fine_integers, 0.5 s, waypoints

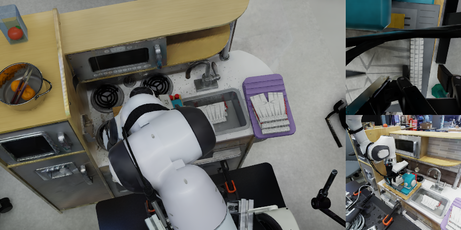R 520 112 91, -3 -2 -100, -99 -14 3, 42. Camera -21 131 1462, 41 -8 -91, -19 -98 0
51965,11168,9123,23507,-20403,-128,4238

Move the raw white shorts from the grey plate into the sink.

52969,11774,8367,23687,-20596,4,1
